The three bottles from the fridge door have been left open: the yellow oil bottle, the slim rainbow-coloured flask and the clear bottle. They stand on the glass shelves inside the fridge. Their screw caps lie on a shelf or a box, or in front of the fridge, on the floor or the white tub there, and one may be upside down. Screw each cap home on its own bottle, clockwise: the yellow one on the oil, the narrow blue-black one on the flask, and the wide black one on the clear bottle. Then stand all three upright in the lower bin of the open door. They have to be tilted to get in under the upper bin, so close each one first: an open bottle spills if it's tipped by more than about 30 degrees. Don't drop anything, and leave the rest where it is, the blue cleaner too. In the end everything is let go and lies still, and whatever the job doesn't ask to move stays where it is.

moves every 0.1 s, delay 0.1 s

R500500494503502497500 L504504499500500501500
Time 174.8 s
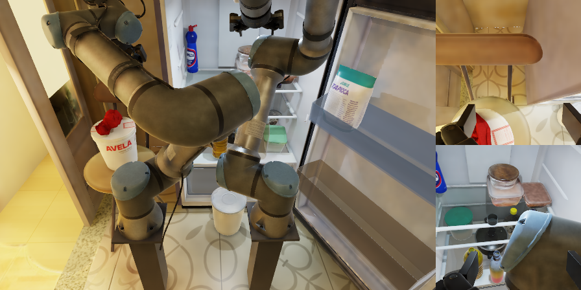C537 R531554463516557580599490488087 L418594488499588548600499503088

R501500488505503494500 L508508499500501502500
R501500483507504492500 L512511498500501503500
R500500484506503492500 L512510498500502504500
R500502487505504492500 L512510498500501504500
R500504490504505492500 L512510499500501503500
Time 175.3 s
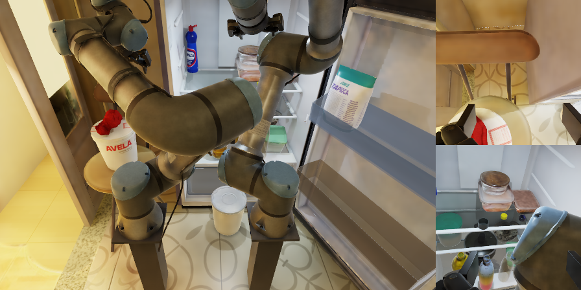C537 R531554457525548584596481482087 L422598487496588548600504501088

R500505492503505492500 L512511499500501503500
R500505493503504492500 L511510499500502503500
R500505496501504493500 L511511498501502503500
R501507498500504493500 L511511499501501502500
R502507500498505494500 L512512499501501503500
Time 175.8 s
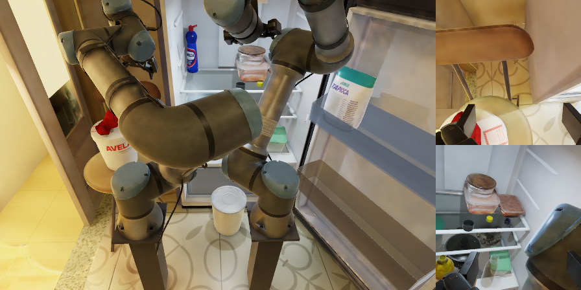C537 R531556455537543583592471474087 L427603487493587549600508499088

R501508499499504493500 L512511499500501503500
R501507499499504494500 L511510498500501503500
R501508500498504494469 L511510499501501502500
R503508502497504496469 L511511500501502502500
R503508504496504496470 L512512500501502502500
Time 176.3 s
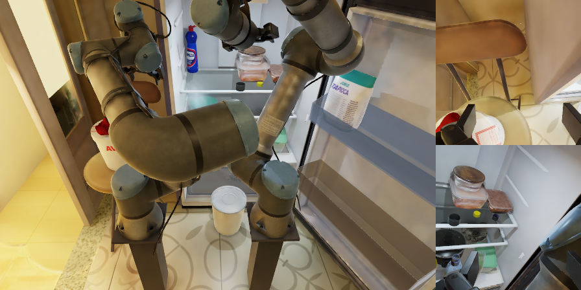C537 R532560455546542579587462469072 L432608487490586550599513497088

R503508504496504496485 L512512499501502502500
R503508503496504495500 L512512499501501502500
R503508503497504495500 L512512499501501502500
R502508503497504496500 L512512499501501502500
R502508504496504496500 L511513499
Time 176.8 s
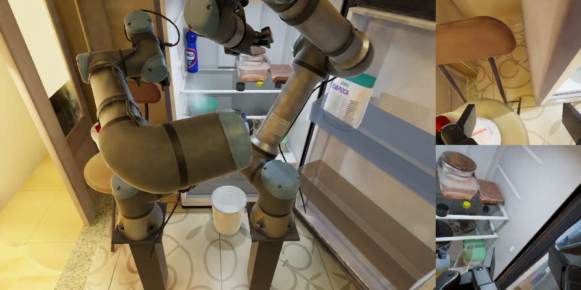C537 R534564457553542573583455466057 L437613486489585551599516495088

R502509504495504497500 L511512500501502502500
R503509504495504496500 L511512500
R503509504496504497500 L512512500501502502500
R502508504496504496500 L512513499
R502507503497503498500 L510511500
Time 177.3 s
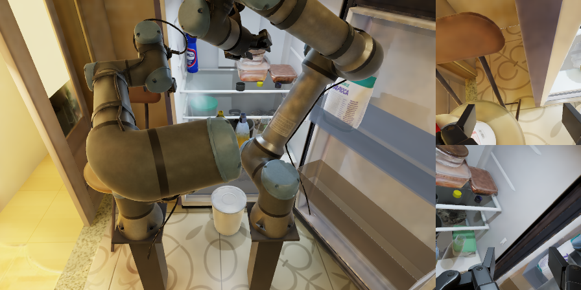C537 R535567459559545567578448465057 L442618486488584553598519493088

R502507503496504498500 L509511500500501501500
R502508504496504498500 L510511500
R502509505495504497500 L512513499501502502500
R501509505495503497500 L512513499
R502509505495504498500 L511513500501502501500
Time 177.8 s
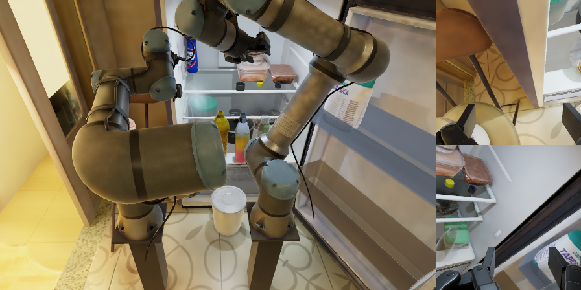C537 R536571460565547560574443464057 L447623486487583554597521491088

R502509505495504498500 L511512500
R502509505496504498500 L511512500501502501500
R502509506495503498500 L512512499
R502509506495504498500 L512512500
R503510507495504498500 L512512500501501501500
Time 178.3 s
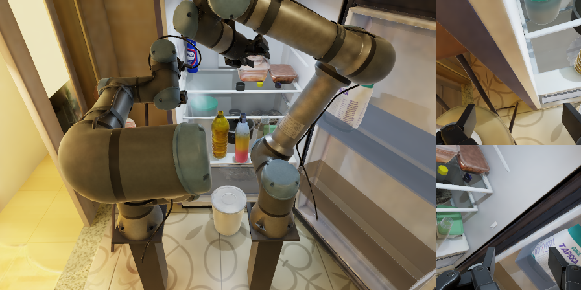C537 R537575463569549552570439465057 L452628486487582555597522490088

R502510506495504498500 L512513500
R503510507495504498500 L512513499501502501500
R502510507494504499500 L512512500
R503510507495504499500 L511511500501502500500
R503510507495503499500 L512511500
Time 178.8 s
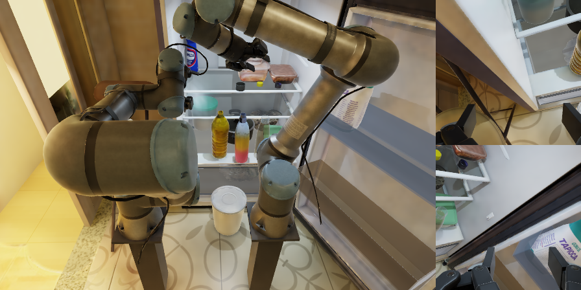C537 R538579466574552544567434465057 L458634486488581557597523488088

R503510507495503499500 L512512500502502501500
R503511508494503499500 L513512500
R504511508494504499500 L512512500501502501500
R504511509494504499500 L513511500
R504511509494504499500 L513512501501502500500
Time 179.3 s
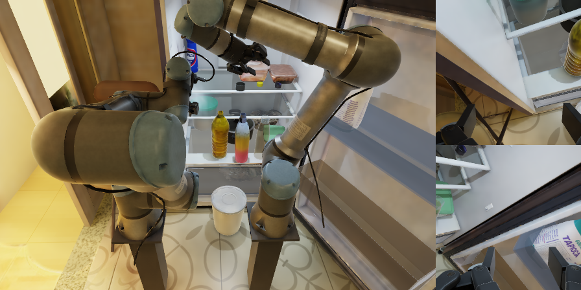C537 R540584469576554535564430467057 L463638486488580559596524486088

R503510508495503500500 L511510501
R504511508495503500500 L511510501502501500500
R504511508495503500500 L512510501502501500500
R505512510494503500500 L514511501
R505512510494503501500 L513511501501502501500
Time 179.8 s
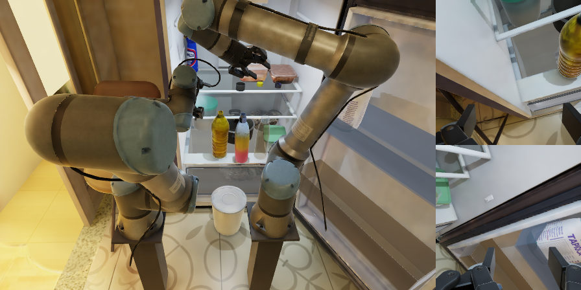C537 R541589473578557527563428470057 L468643487490579561596525484088

R505513510494503501500 L513511501
R505513510494504500500 L513511501502502501500
R504510508495503500500 L511509501
R505510508495503501500 L510508502
R505510508495502502500 L510508503501501500500
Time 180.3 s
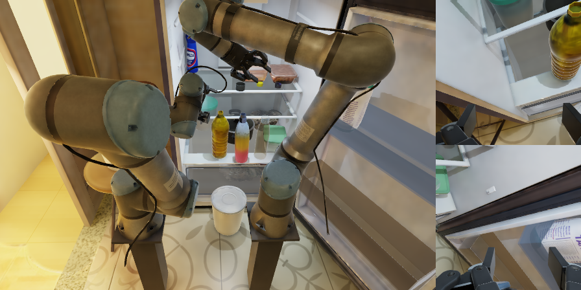C537 R543594477578560518562426474057 L474647487490577563595526483088

R506512510494503502500 L512509503
R505512510494502502500 L513509503502502500500
R505512510494503502500 L513509503
R505512510494502502500 L512509503502501500500
R506513510494503501500 L512509503502501500500
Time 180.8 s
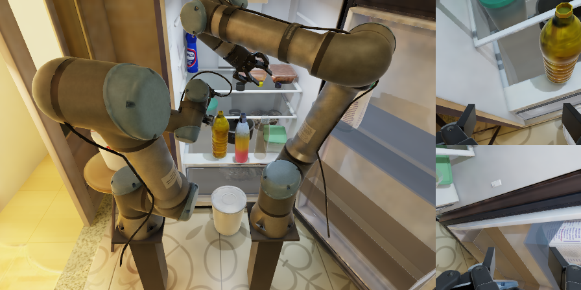C537 R546599482577563509564426478057 L479651489491576565595527482088

R506512511495502502500 L512508504
R506512511495503502500 L512509504502501499500
R506511511495502503500 L512509505
R505512510495502503500 L512508505502501499500
R505511510495502504500 L512508504502501500500
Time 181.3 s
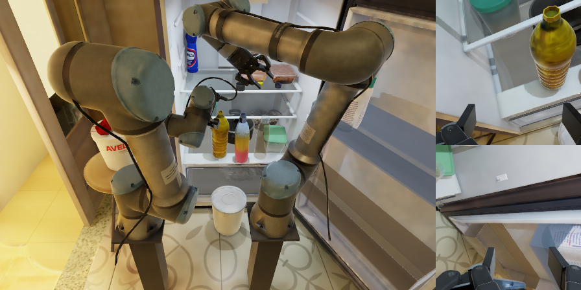C537 R549604486574567502566427481057 L484655491493574567595526481088

R505512511495502503500 L512507505
R506512511495502503500 L512509504502501500500
R504508508497501502500 L508506503
R504508508497501503500 L509506503502501500500
R504508509497501503500 L509507503
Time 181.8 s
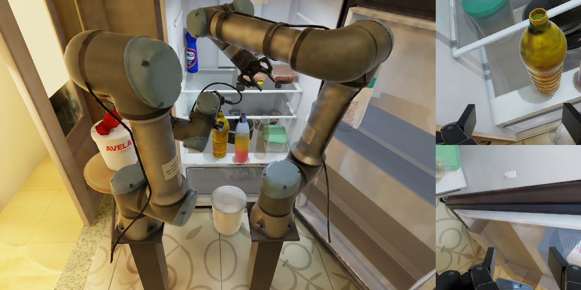C537 R551608490571570496569429484057 L489657492494572569594527481088

R506511511496502504500 L512509504502500499500
R506510511496502504500 L512507505503500499500
R506511511496501505500 L512507505503500499500
R506510512496501505500 L512508504502501500500
R506511512496501505500 L512508505502501499500
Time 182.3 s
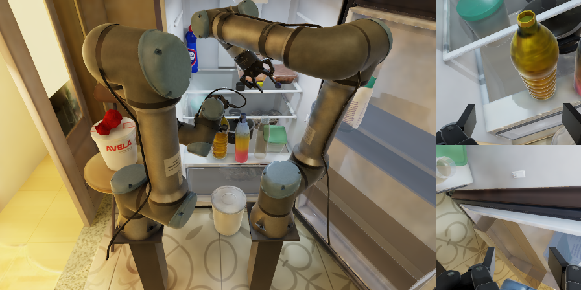C537 R553613495566574490573433487057 L494661494495569572594527481088

R504508508497501503500 L509506503
R504507508498501503500 L509505503502500499500
R505507509498501504500 L510505502502500499500
R507510513497501505500 L512508504503500499500
R506510513497501506500 L512508504503500499500
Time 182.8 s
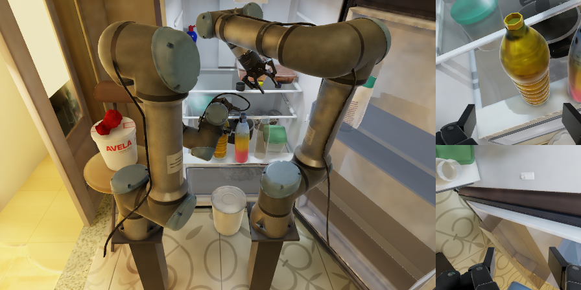C537 R556617500561578486577437489057 L498664495496567574595526481088

R506510513497501505500 L512508504503500499500
R506509512497501506500 L513507503503501499500
R506510512497500505500 L512508503503501499500
R504507509498500504500 L509506502
R505507509499500504500 L508506502502500499500
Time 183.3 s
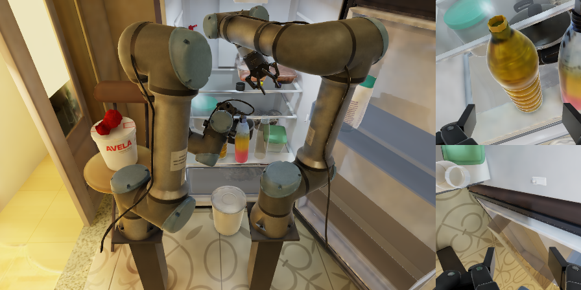C537 R558621505555582482582443491057 L503668497498564577595526482088

R505506510499500505500 L510505502503500498500
R507508513499500506500 L512507503503500498500
R507508513498500506500 L512507503503500498500
R507508513498500507500 L512508503503500498500
R507508513498500507500 L512508502504500498500
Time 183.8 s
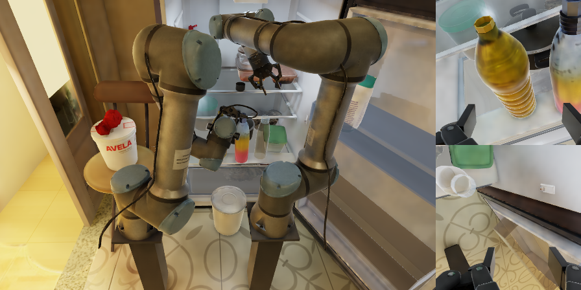C537 R561624510548586480586450492057 L508671498499560580596524483088

R506508513499500506500 L512508502503500498500
R507508514499500506500 L511507502503500498500
R507507514500500507500 L511508503503499498500
R507507514500500507500 L512508503504499498500
R507506514501499507500 L512508503504499498500
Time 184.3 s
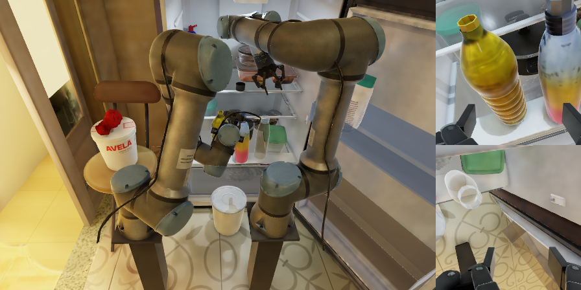C537 R564627516538590479591460492057 L513674499500556583596522485088

R507507514500499507500 L512508502504500497500
R508506514500499507500 L511508502504500497500
R505505511500500505500 L509506502503500498500
R505504511501499506500 L509506503503500498500
R506504512502498506500 L509506503504499497500
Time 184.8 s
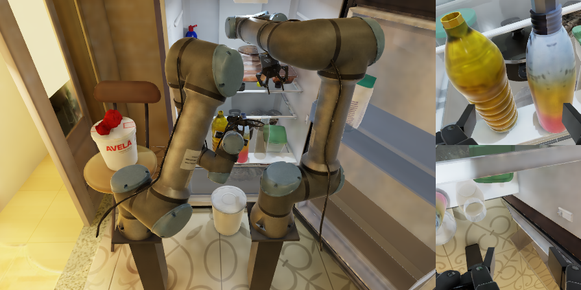C537 R566630521530593480595468493057 L517677500502551586597520486088

R508504515502498508500 L511508503505499496500
R507503516502498507500 L511508503505499496500
R507503516502498507500 L511508503504499496500
R507503514502498506500 L510507503504499497500
R507502514503498507500 L510507503504499497500
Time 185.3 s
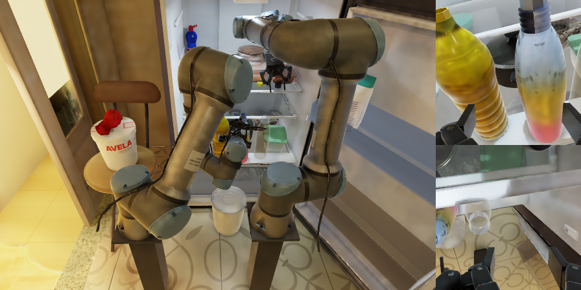C537 R570631528520597484598479496057 L522680501503545589598515489088

R506500515503498507500 L510507503505499496500
R506499515504498506500 L510507503505499496500
R506499514503498505500 L509506502505499496500
R505499512503498505500 L508506502504499497500
R505499511503498505500 L507506502504499496500
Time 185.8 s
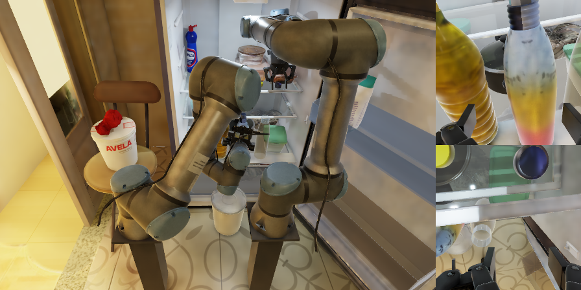C537 R572631534511599489599489498057 L526683503504538593599510491088

R504499510503498504500 L506505502503499497500
R503500507502499502500 L504503501502499498500
R502500506501499502500 L504503501502499499500
R503499506502499502500 L504503501502499498500
R503498507502498503500 L504504501503499498500
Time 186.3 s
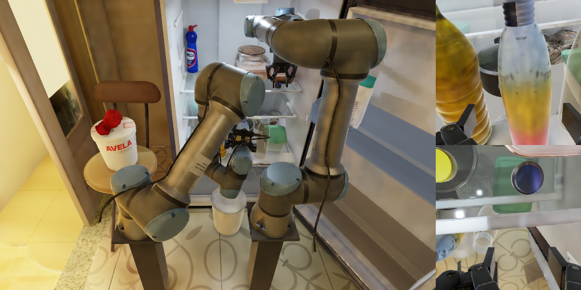C537 R573630537507600493600493500057 L528684503504533594600507493088

R503498507502498502500 L503503501502499498500
R502499506501499502500 L503503501502500498500
R502499506502499502500 L503502501
R502499505 L504502500502500498500
R502499504 L503502501
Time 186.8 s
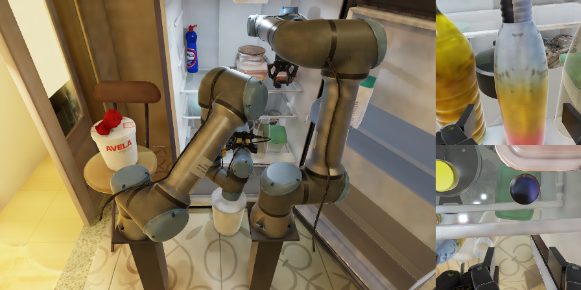C537 R574629540504600496600497502057 L529685504505531595600504494088

R502499503501499501500 L503502500
R501499503 L502502501501499499500
R501499504 L502502500
R501499503501500501500 L501502500
R502500503 L501502500501500499500
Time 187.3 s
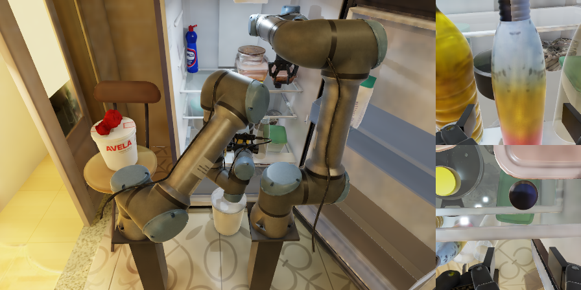C537 R575629541503600497600498503057 L530686504504529596600503495088

R502500503 L502502500
R502499502501499501500 L502502501
R501499503 L502501500501500499500
R501499503 L501502501
R501499502501500501500 L501502500501499498500
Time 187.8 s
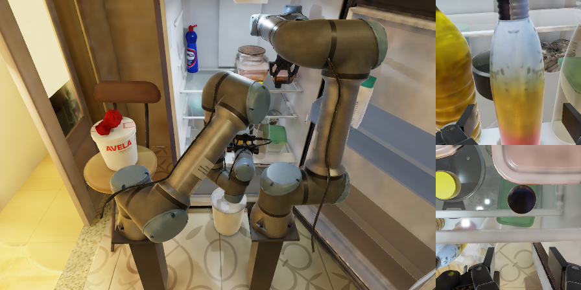C537 R575628542501600498600499504057 L531686504504527596600501495088

R501499502 L502502500
R501499503501499501500 L502502500501499499500
R501499502 L502502500
R501500502
hold
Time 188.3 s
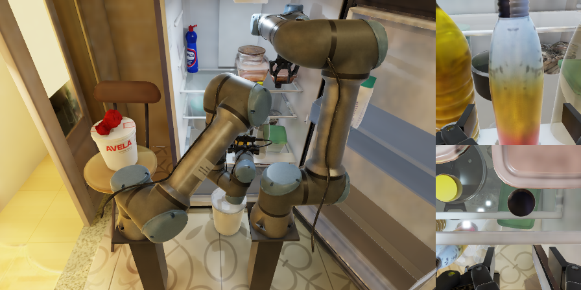C537 R575628543500600500600500505057 L531687504503526596600500496088

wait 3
R500502504 L500501502
R500503507 L500501504500500499500
R500504510 L500502506
R500504511 L500502506500500498500
R500504511 L500502506
R500504511 L500501505
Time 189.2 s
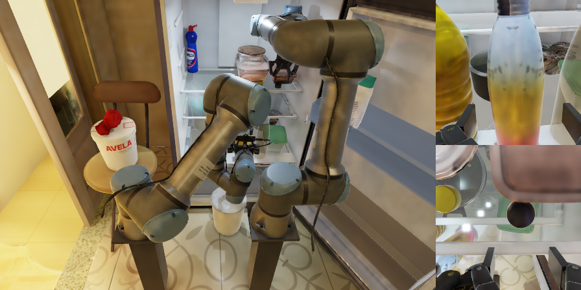C537 R575630547500600499600500505057 L531687506504526596600499496088

R500504510 L499501506500500499500
R500504510 L499501505
R500504510 L499502506500500498500
R500504511 L500502505
R500504511 L500502506
